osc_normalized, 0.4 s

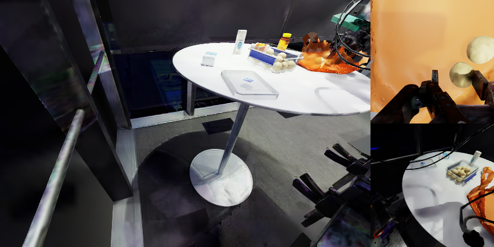R 533 -506 37, 14 -11 -98, 85 -49 18, 49. Camera 300 522 226, 63 -44 -64, -54 -84 4

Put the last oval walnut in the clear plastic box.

[0.002, 0.003, 0.002, 0.004, 0.005, 0.008, -0.13]
